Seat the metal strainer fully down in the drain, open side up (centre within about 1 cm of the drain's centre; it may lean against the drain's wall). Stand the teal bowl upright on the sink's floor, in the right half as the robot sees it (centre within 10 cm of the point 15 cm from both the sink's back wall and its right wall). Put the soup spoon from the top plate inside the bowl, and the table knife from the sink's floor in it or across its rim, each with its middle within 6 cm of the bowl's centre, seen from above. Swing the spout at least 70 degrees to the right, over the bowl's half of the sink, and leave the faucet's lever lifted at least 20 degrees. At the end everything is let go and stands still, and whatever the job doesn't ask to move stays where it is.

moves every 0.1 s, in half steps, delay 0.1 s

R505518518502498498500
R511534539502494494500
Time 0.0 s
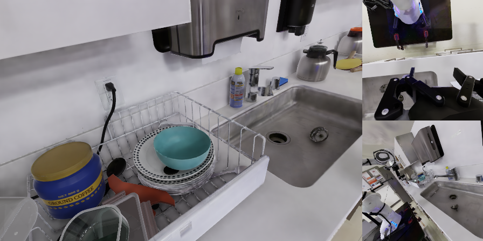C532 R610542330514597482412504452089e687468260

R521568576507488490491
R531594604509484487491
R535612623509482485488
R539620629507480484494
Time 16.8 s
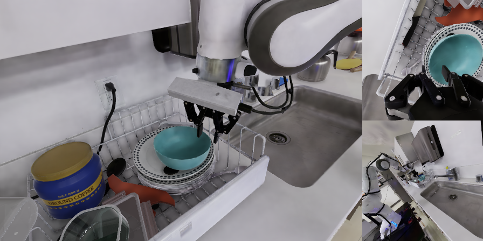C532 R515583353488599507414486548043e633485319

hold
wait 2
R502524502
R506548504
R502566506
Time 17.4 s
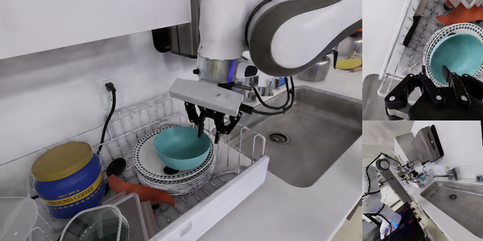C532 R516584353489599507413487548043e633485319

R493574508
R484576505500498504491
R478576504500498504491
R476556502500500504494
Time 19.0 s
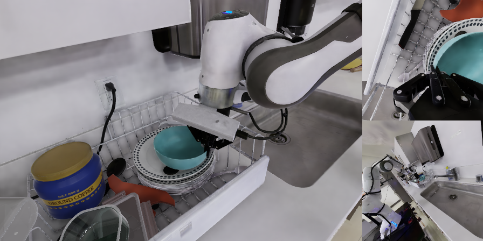C532 R514598355487599508414485548005e630489323

R504470496
R509448493
R513426489
R528394476
R542364467
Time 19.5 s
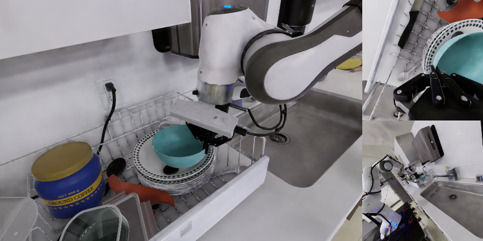C532 R513595355487599508414485549004e631488322

R555344460
R565338455
R567364457
R565392461
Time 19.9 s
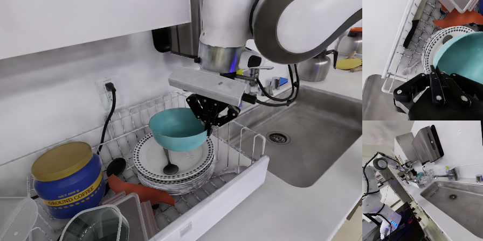C532 R515575351486599507414485549004e636481316

R556434470
R546466479
R537484485
R533492486
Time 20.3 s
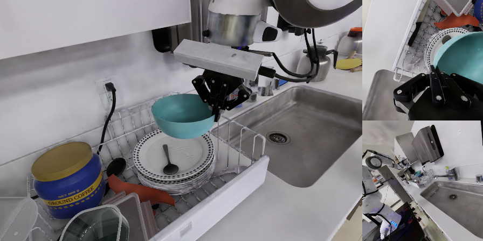C532 R519565348487599508414484549004e640476310

R529490488
R527488488
R523486490
R519486491
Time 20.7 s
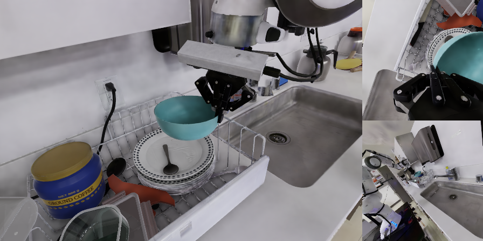C532 R521565347487599506414486548004e641475309

R510492495
R504498496
hold
R498504502
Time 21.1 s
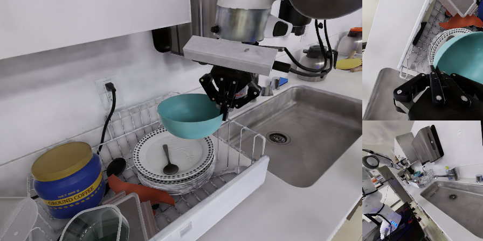C532 R523564346488599507413486547004e643474307

R496502504
R494502504
R494500502
R494500500
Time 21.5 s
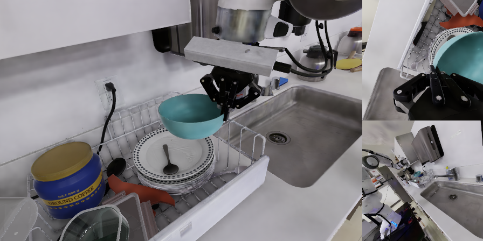C532 R524564346488599507413486548004e643474307

R494500500
R494500500
R494500502
R494500502
R494500502
R494500502
R494500502
R494500502
R494500500
R496500500
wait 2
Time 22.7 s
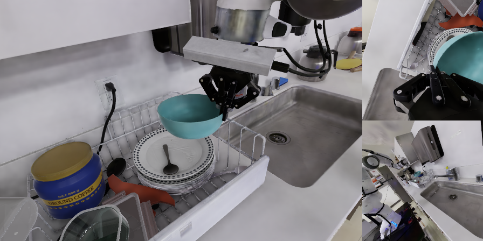C532 R523564347488599506413486548004e643474307

hold
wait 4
R525500512
R551500522
R599498543
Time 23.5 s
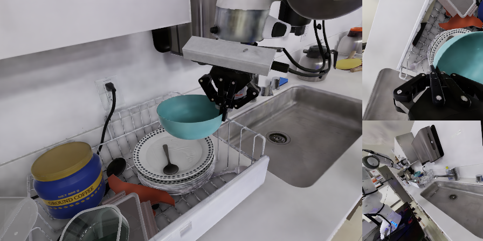C532 R523564347488599506413486547004e644473307

R642498558
R676494569506502500496
R693494570510504499496
R700494567510504499496
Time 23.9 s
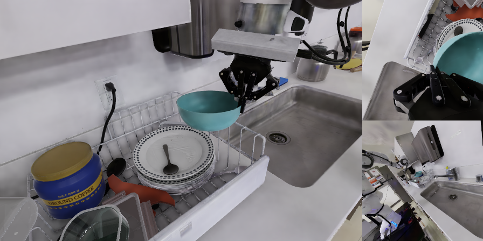C532 R538564355487599502413488547004e650470302

R700496563510502499496
R698498560510502499496
R696500560510502499496
R690506562508504499496
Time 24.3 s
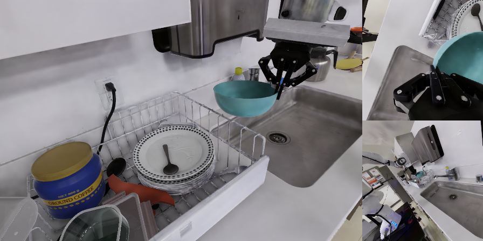C532 R564563367487599503413488547004e659465289

R686510564508504499496
R680522567506506498496
R671532570506508498496
R663544576506512498496
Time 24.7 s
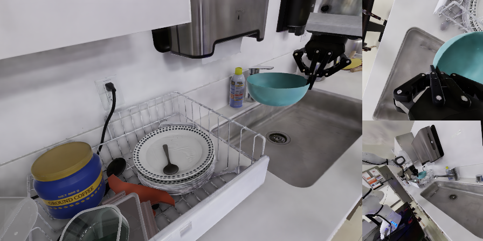C532 R590564379488599505414488549004e664464282

R655554579504512498496
R646566585504514498496
R638576592504516496496
R629588600504518494496
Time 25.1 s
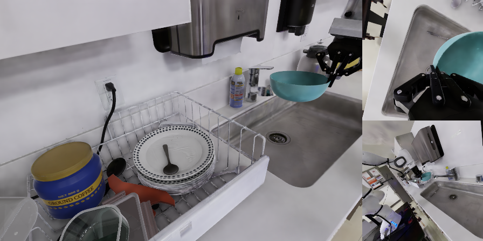C532 R612570392488599507417486555004e666464285

R623598605503518492496
R617602607503518492496
R612602612501520492496
R610600616501520492496
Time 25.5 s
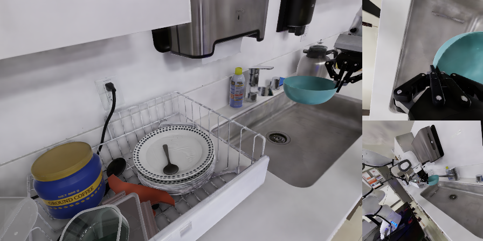C532 R630583406490599509423487563004e667466298

R610598620501520492496
R610598622503522492496
R608598622503524492496
R608600622503524492496
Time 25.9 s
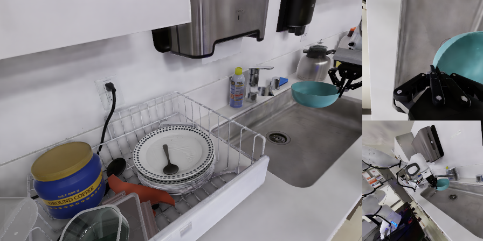C532 R647597422494599510429488570004e669472316

R606602622501524492496
R594610615500520494496
R582618608502518494496
R562628593502514494496
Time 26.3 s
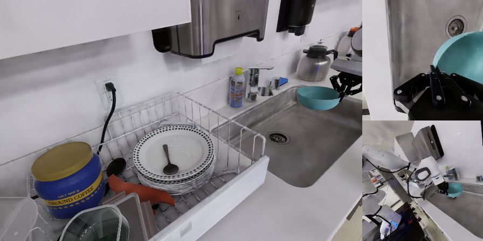C532 R662611438497599510437490577004e671482333

R546632582502510494496
R531636570502506496496
R523636564502504496496
R518626553
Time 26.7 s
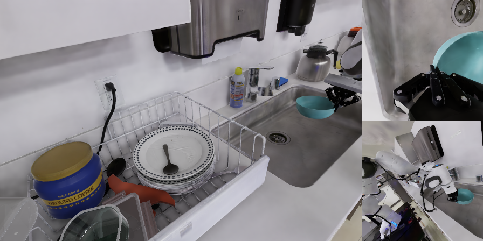C532 R668630448498599510440490579004e672496346

R519616547
R515588537
R514566529
R511548521
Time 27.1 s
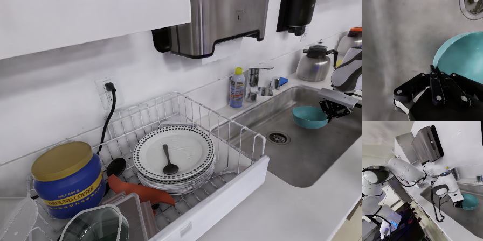C532 R669647453498599510440491580004e672509355

R511540515
R509526511
R510520505
R510518501
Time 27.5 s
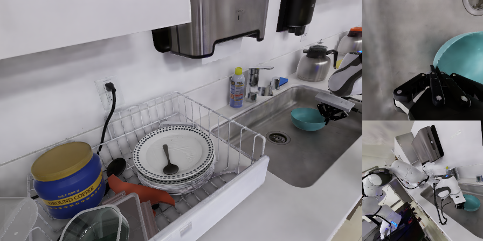C532 R669651455498599511440490580005e672514357

R510518499
R510518497500502496536
R510516497500502496536
R508514497500502498533
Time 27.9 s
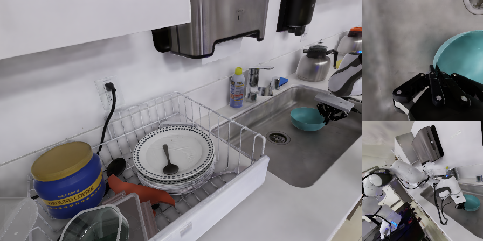C532 R670652455499599511440490579012e673514357

R504502502500502498523
R500490506500502500514
R498484506
R498486502
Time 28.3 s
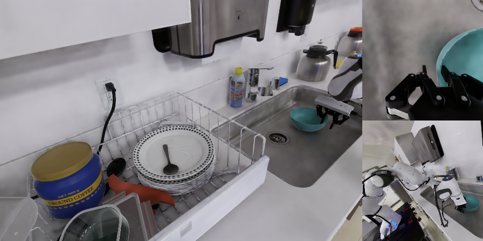C532 R671655455500599512441491580041e673516358

R498490494
R499494492
R499494490
R499494490
R499494490
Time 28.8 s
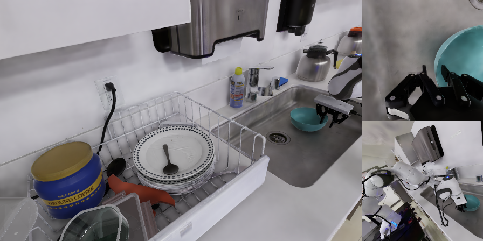C532 R671654456500599512441490580041e673516358

R499496492
R499496492
R498500494
R496500494
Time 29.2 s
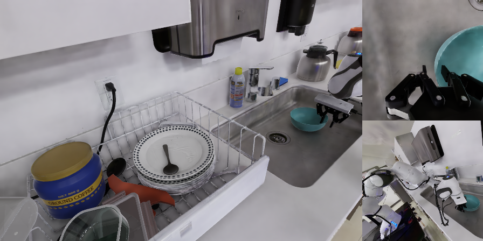C532 R671653456500599511441491580041e673516358

R498500494
R498500496
hold
hold
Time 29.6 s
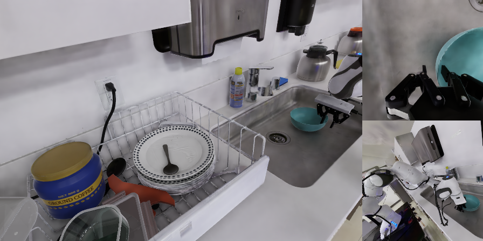C532 R671653455500599511441491580041e673515358

hold
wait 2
R500476500
R500450498
R497420492
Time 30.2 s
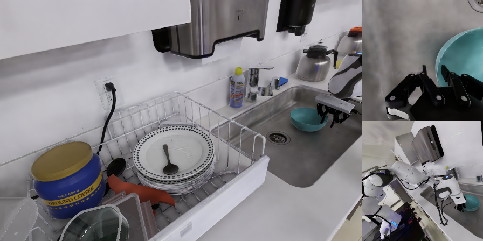C532 R671652455500599511441491580041e673514357

R495400484
R484376467
R473360454
R462346441
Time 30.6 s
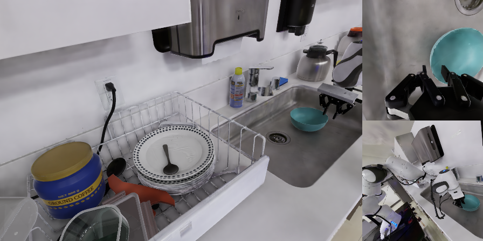C532 R670638455500599512440490580041e672504352

R455338433
R445338424498498500500
R440342419500496500500
R426356408502488500500
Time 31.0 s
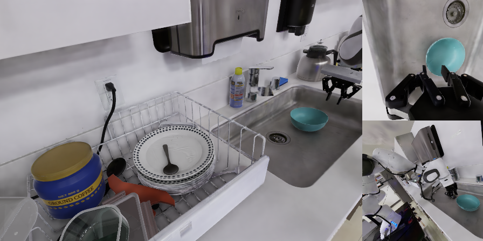C532 R663615448500599512439490579041e670488340

R417370400504484498500
R402396391506474496500
R392414386508468495500
R386436382511460491500
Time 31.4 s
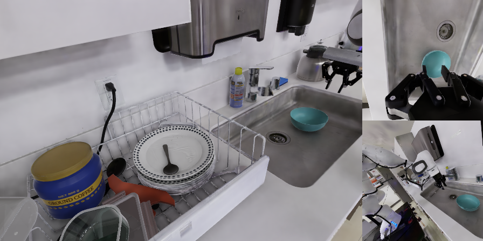C532 R648595435499599515432488572041e667475323

R384450385515454489500
R382456389519452491500
R379460393521450491500
R379458397521448491500
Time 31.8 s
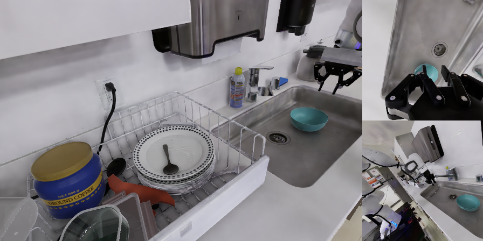C532 R629588417499598519417489554041e665468307

R379456399521448491500
R377454403521448493500
R375454405521448493500
R372454407521448493500
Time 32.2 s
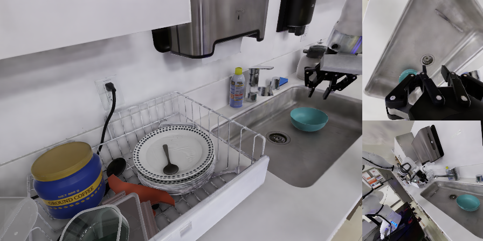C532 R609583399498596526405490530041e664465294

R370454408521446493500
R368454410520448495495
R366454410518450495495
R360460414518454495500
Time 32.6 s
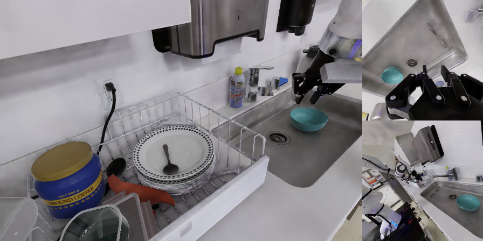C532 R589578382494594533400492504038e665464285

R356464417516458497500
R347474421512466497500
R339478426510472499500
R330488434506478498500
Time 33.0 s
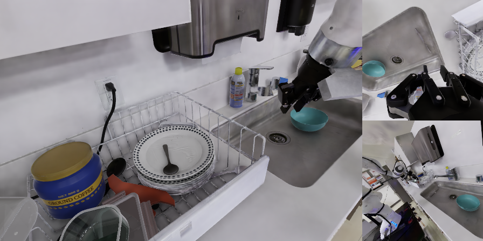C532 R570574366489592538402496482036e663464281

R322498439504484498500
R313510446500492500500
R307520450
R301528454
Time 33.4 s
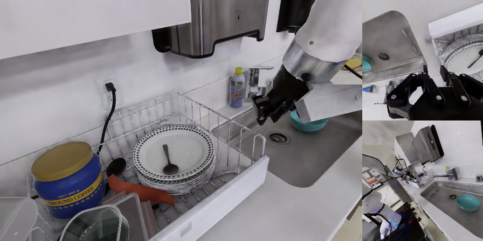C532 R549573353487590542404498473036e656466287

R299532457494500502500
R295546473494502502500
R294560489492502501500
R300582522492504499500
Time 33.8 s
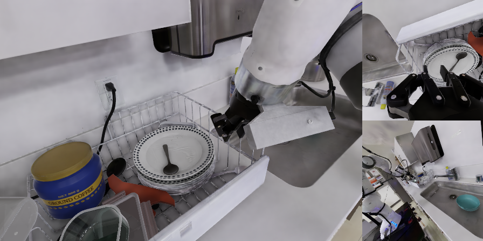C532 R525577344486590541404498472036e642472300

R308600550492504499500
R324616582494504500500
R337624599494504498500
R361612594496504498500
